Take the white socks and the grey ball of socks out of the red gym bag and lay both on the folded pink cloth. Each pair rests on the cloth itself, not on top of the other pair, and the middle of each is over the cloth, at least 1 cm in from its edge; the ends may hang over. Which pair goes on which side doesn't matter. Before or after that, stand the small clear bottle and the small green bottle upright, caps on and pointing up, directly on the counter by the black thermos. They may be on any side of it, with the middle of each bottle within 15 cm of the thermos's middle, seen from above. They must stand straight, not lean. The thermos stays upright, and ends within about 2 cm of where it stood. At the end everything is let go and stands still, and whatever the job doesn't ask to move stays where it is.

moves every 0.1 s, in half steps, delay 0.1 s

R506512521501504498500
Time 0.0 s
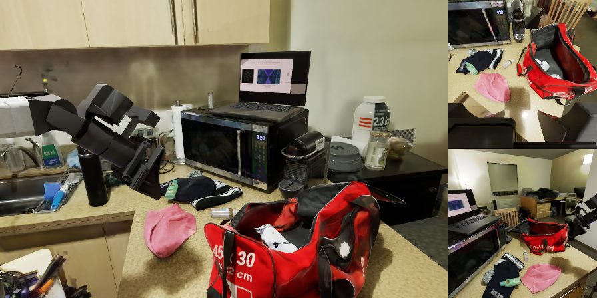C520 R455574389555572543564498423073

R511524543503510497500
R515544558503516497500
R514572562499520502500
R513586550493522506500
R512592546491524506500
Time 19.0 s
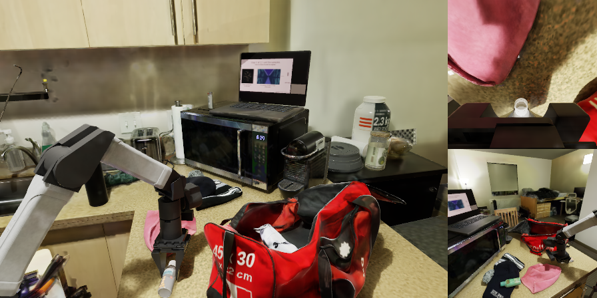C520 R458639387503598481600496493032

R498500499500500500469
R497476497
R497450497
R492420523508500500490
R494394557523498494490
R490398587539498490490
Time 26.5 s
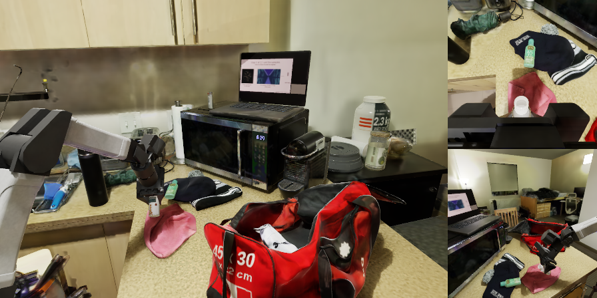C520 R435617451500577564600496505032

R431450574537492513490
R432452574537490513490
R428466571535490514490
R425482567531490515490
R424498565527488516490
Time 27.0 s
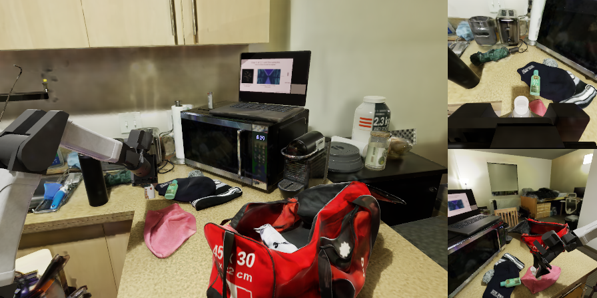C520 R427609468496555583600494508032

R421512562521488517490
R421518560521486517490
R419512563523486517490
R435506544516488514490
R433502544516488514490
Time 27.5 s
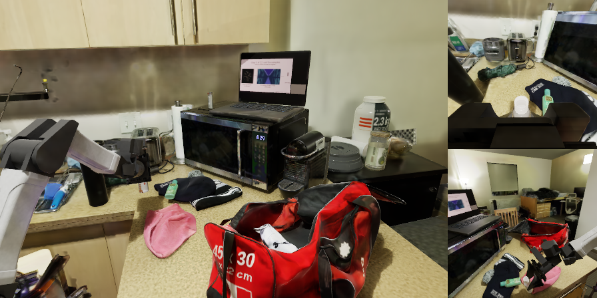C520 R417613479490541591599497513032

R432494557522488513490
R423492568526486514490
R432490555520488511490
R428496548515488510490
R426496548517490510490
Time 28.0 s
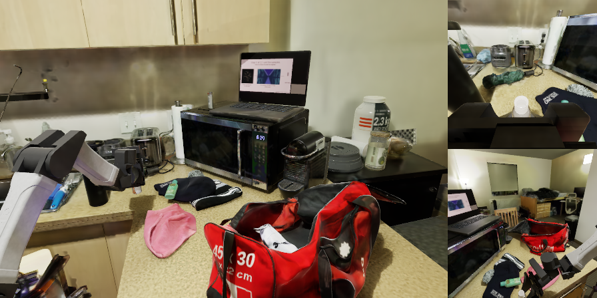C520 R406618489483529594598499518032

R421500552517492508490
R435500538510494508490
R451510525508496506490
R471508522507500504490
R478510520507500504490
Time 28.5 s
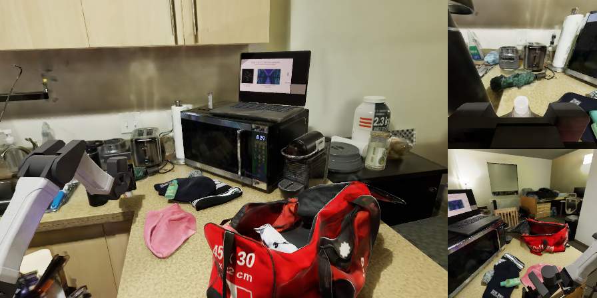C520 R396625494478523595597500523032

R480508520505500505490
R476498519505500505490
R476490519507498504490
R478486518507498504490
R481492515507498502490
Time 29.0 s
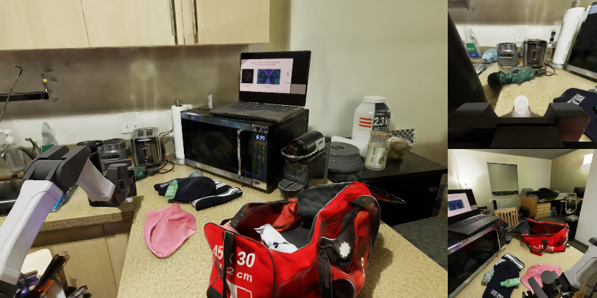C520 R395630494479523595598500521032

R483498513505498503490
R483502513
R482508511
R482508509
R481508507
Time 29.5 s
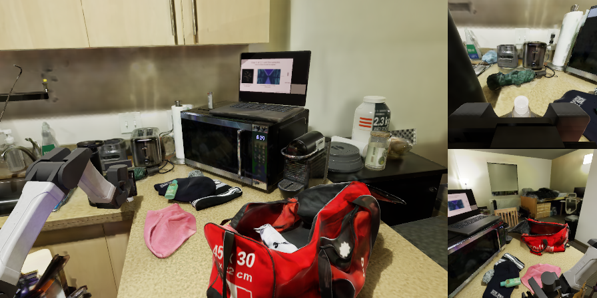C520 R395630495479520596598500521032

R481508505
R481510505
R482508503
R485508500
R489508499
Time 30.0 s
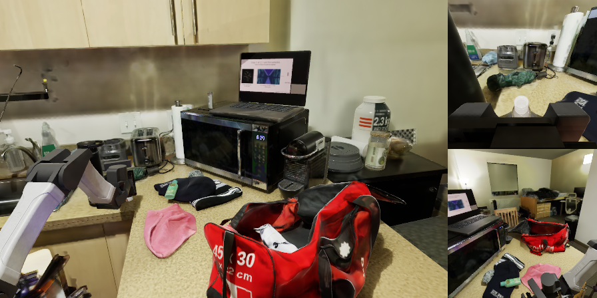C520 R394630496479519596598500521032

R493508498
R495508497
R497508497
R497508497
R497508497
R497506497
R497506497
R497506497
R497506497
R497506497
R497506497
R497506497
R497506497
R497506497
R497506497
R498506499
R498506499
R498504499
R498504499
R498504499498500501534
R498504499498500501534
R498504499498500501532
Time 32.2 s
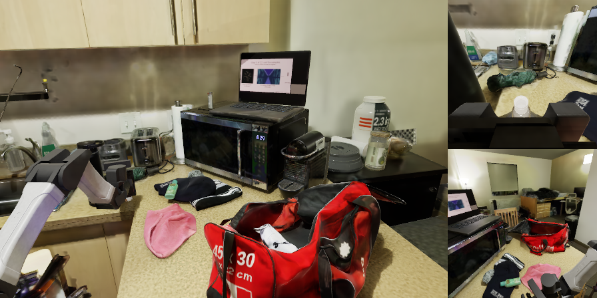C520 R393634495478523595598502522053

R508478506508502498511
R520456513512504499500
R522452515514504498500
R516456512512504497500
R513464511508504498500
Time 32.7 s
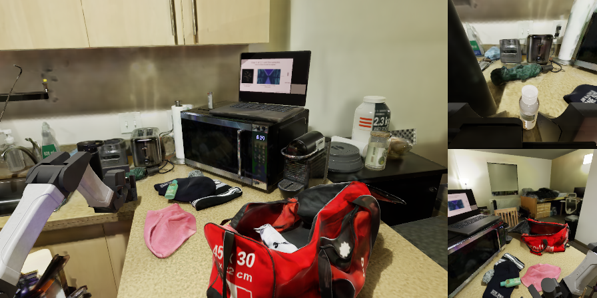C520 R391636495477523594597503523065

R513468509506504498500
R521458484506504498500
R524450458506502498500
R541444444501504498500
R551448443495506497500
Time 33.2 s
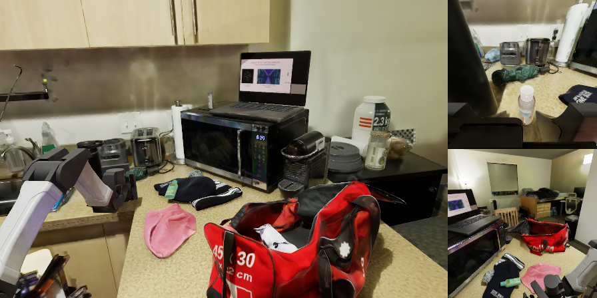C520 R394631489479522595598503521065

R550454448493506496500
R557458456488508493500
R561462463483510490500
R569462470482510488500
R555466479491508490500
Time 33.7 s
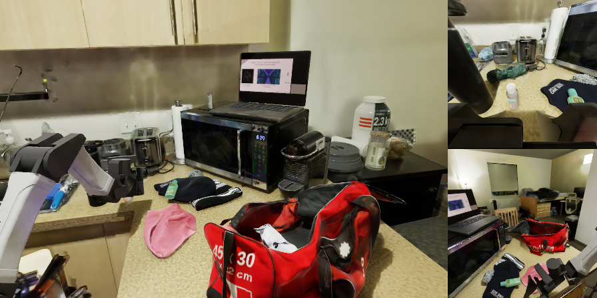C520 R405623482485532594599504514065

R560464484491510488500
R566466483484512488500
R577454486484514486500
R571440502496512485500
R576430507498514484500
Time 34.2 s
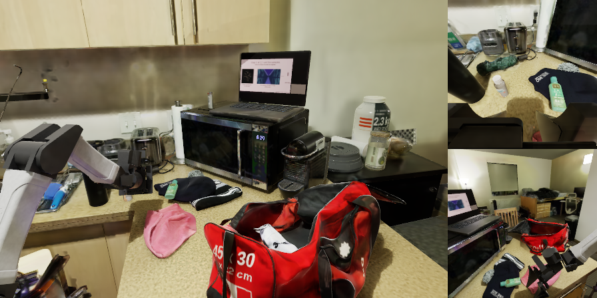C520 R418620476494547588600502506065

R577436503492514484500
R586442498487516483500
R573446502493512483500
R571460510496512485500
R563478512492510486500
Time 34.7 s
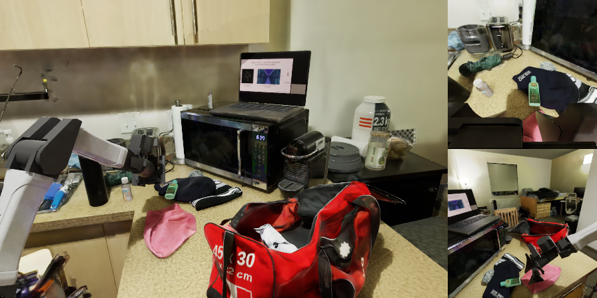C520 R431614475503555583600498497065

R559490513491510488500
R553512511491508488500
R536548509488506493500
R520568507486504495500
R510570508489502497500
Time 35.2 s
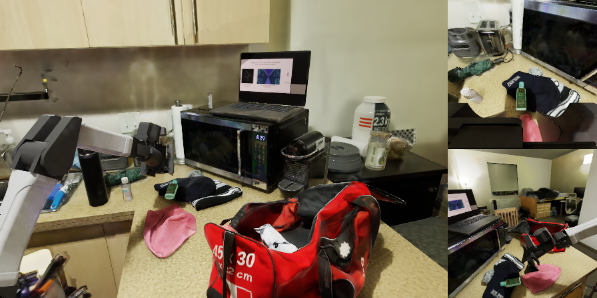C520 R439607477511555583599493492065

R506560509491500498500
R505548513493500498500
R506544515
R504544515
R504542514
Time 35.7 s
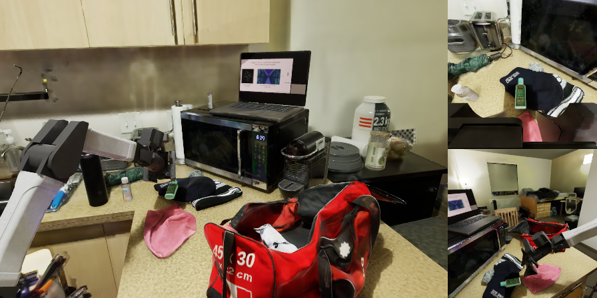C520 R440613478511558581599493492065

R503538512
R501532510
R501530510
R500530508
R500530508
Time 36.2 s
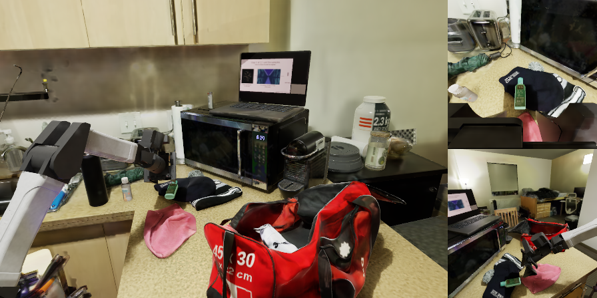C520 R441614479511558581599493491065

R501528504
R501518502
R501506502
R501496502
R499496502
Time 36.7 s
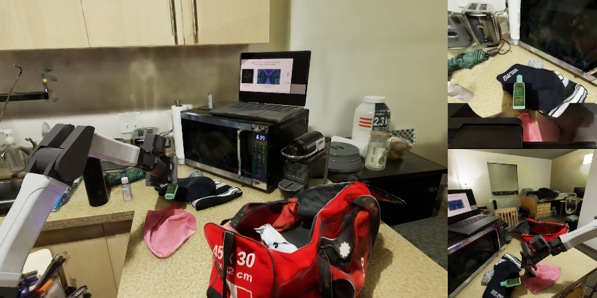C520 R441618479512560579599492491065

hold
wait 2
R498510523
R497520544500498500500
R495538553
R489550544
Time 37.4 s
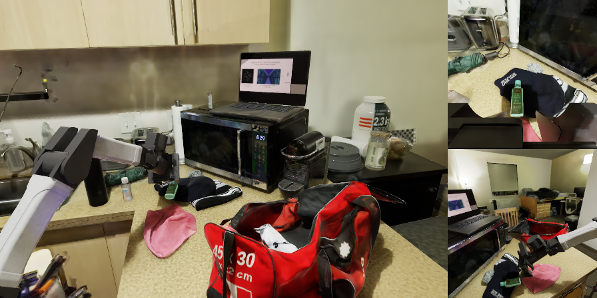C520 R443618485513557581599490491065

R490550534
R493538527
R496520516
R496516509
R495518505
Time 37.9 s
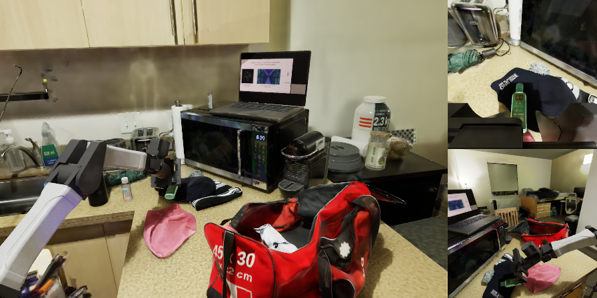C520 R442625491512558580599490493065

R495526503
R492532502
R493530504
R493524506
R494518508
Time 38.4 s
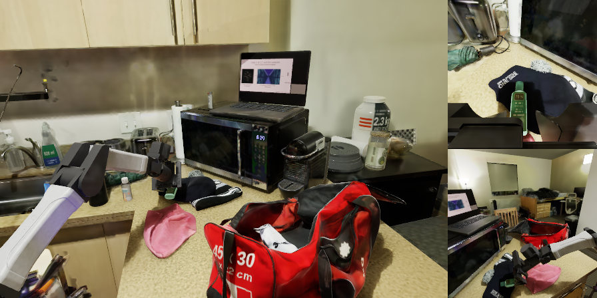C520 R442630492512559580599490493065

R493512506
R493508504
R493506504
R493506504
R494506502
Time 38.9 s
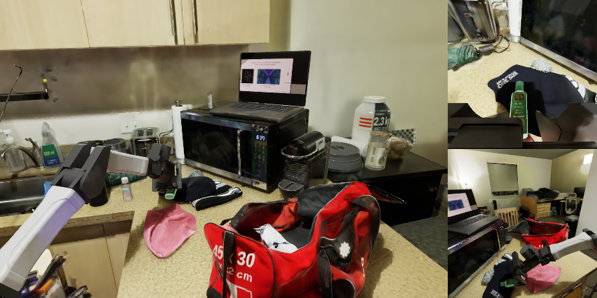C520 R442631492512559580599490493065

R494506502
R494506502
R494506502
R498502501
R500500500
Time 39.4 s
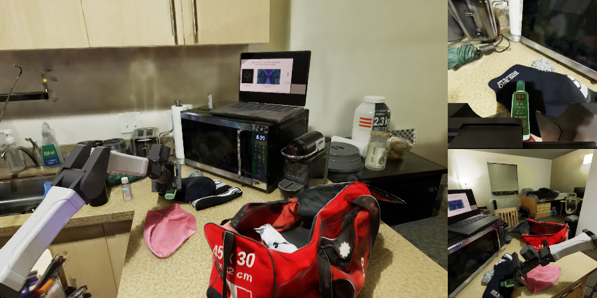C520 R441632492511560580599491493065

hold
hold
R502498499502498499460
R502498499502498499460
R501500498500500500460
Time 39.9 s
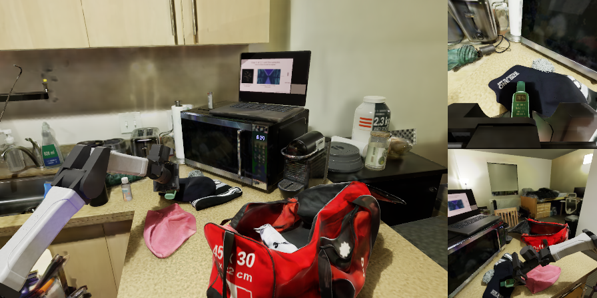C520 R441631493512558580599491492036

R501502496498500501465
R501502496498500501466
R501502496498500501466
R500480485
R497456474
R499448449
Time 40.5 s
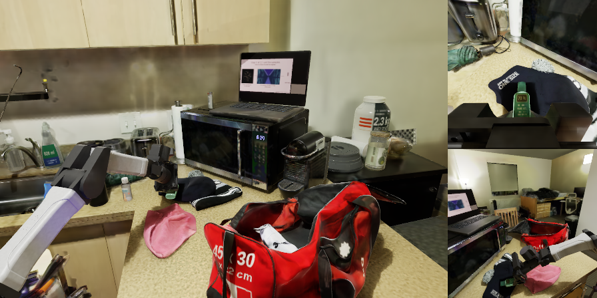C520 R441631492511559580599491492035

R504438429
R510432427
R521430424506500498490
R527428423510498497490
R525428421512496497490
